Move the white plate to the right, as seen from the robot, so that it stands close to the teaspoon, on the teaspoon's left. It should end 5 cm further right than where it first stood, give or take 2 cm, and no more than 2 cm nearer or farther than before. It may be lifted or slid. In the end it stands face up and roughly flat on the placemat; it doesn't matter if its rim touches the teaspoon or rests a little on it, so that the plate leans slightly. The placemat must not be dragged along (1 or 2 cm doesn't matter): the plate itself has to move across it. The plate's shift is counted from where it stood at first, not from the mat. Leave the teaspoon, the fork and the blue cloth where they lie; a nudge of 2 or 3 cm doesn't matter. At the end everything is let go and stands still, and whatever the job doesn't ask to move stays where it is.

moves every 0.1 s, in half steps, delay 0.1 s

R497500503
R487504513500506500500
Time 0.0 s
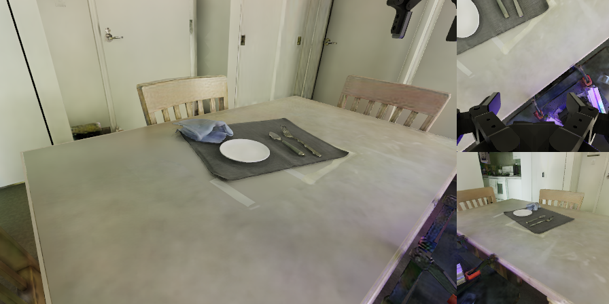C528 R580503359501600499600499500085

R474510529500510500500
R458516542500518500500
R442524554500520500500
R426532564500526500500
R411544569500528500500
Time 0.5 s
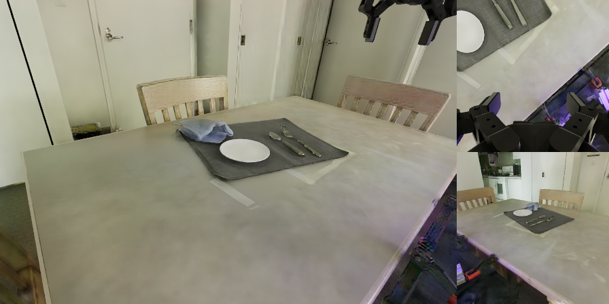C528 R571506368501600499599499489085

R397556569500534500500
R384570565500536500500
R374584561500538500500
R368598552500536500500
R364608541500536500500
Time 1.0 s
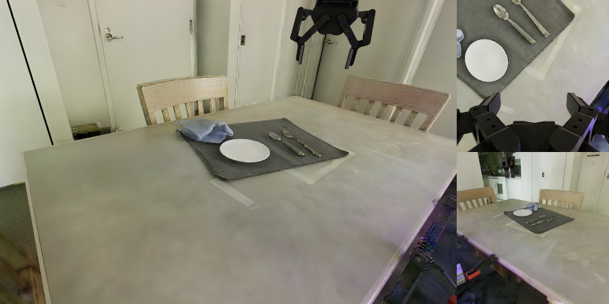C528 R546520383500600500593500462085

R363618529500536500500
R367624518500536500500
R374626504500536498500
R384624493500532498500
R398616486500528500500
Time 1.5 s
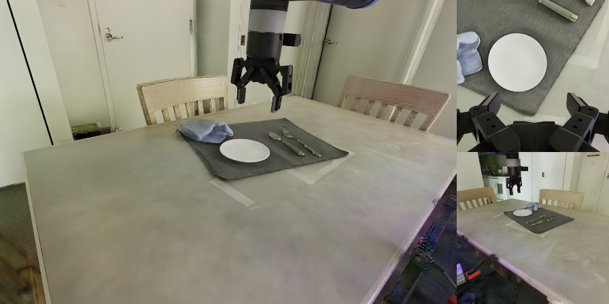C528 R513550389500600500576500435085

R414606483500524500500
R432590479500520500500
R449570481498516500500
R470546486498510500500
R488522492
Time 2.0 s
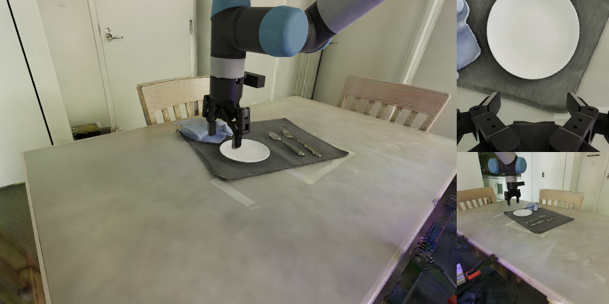C528 R499567386500600500566500425085

R497508495
R499504496
R501504496
R502504498
R501504496
R502504498
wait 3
R502514500500500500460
R500524500500500500460
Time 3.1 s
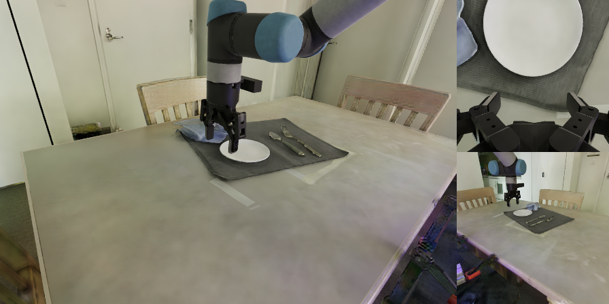C528 R498569385500600500565500424083

R500534502500500500460
R500534502500500500467
R500528502500500500483
R505522505500500500492
R510520508
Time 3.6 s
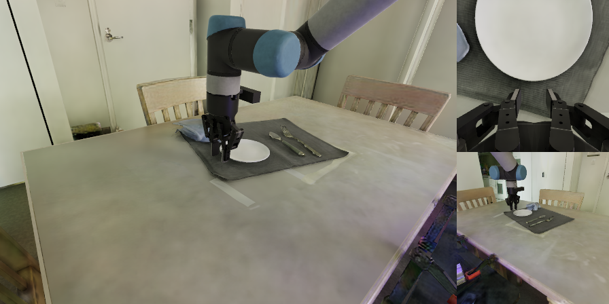C528 R498576385500600500565500424034

R518514514
R523506519
R526500523
R526496525
R519494518
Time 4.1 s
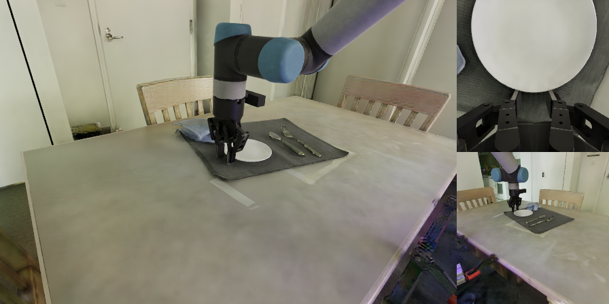C528 R503578389500600499565500424034

R519494518
R519494518
R526492525
R526492525
R519492518
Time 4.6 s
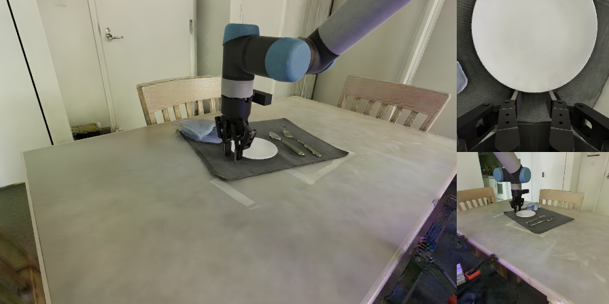C528 R507578393500600499565500424034

R514494515
R514492515
R506486509
R495480497
R488472492
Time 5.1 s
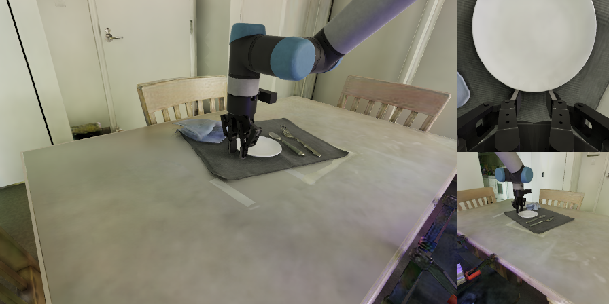C528 R510577395500600499565500424034

R491464496
R491460498
R492468500
R492468500502500500540
R494464501502500500540
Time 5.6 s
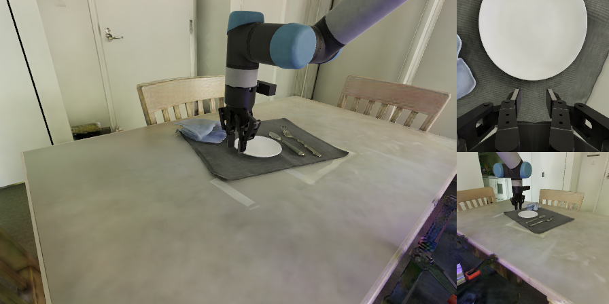C528 R508572394500600499565499424035

R494456499502500500540
R494456501500500502536
R494458499500500502523
R494458501502500502510
R494458501
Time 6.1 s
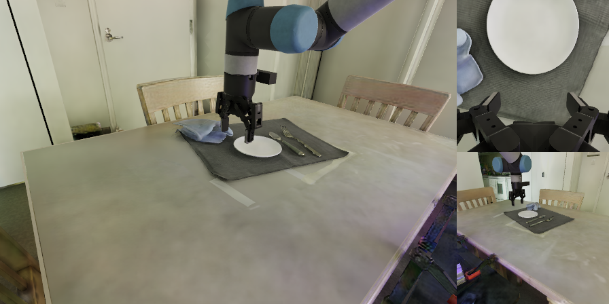C528 R508564393501600499565499424085

R494460501
R496474501
R496484501
R497490503
R497490503
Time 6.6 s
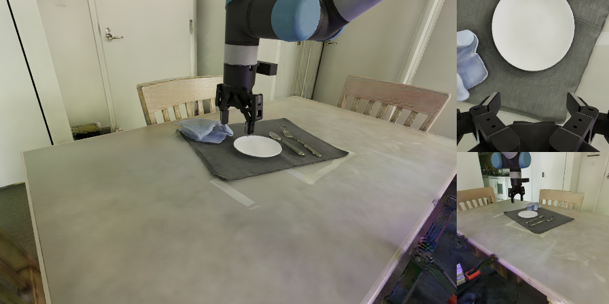C528 R507561393501600500565499424085

R497490503
R497492503
R498494500
hold
hold
hold
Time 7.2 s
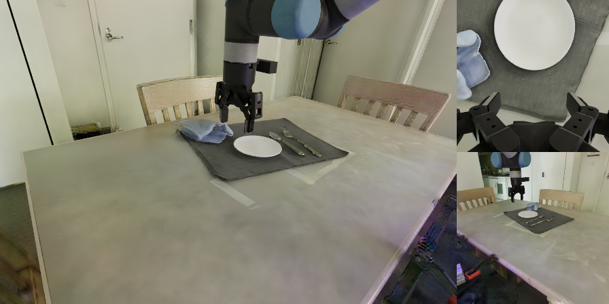C528 R507559393500600500565500424085

hold
hold
hold
hold
hold
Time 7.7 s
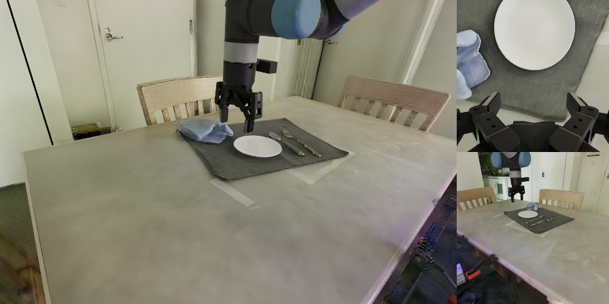C528 R507559393500600500565500424085

hold
hold
hold
hold
hold
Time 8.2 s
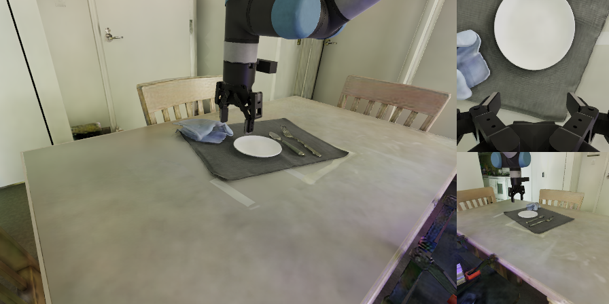C528 R507559393500600500565500424085

hold
hold
hold
hold
hold
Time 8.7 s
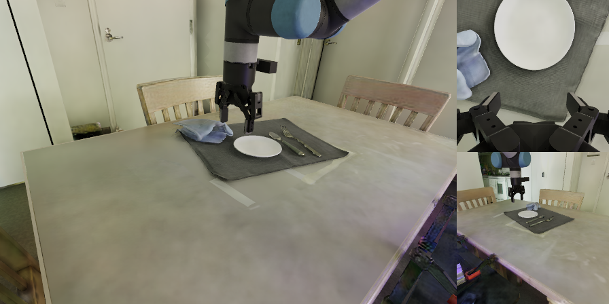C528 R507559393500600500565500424085

done
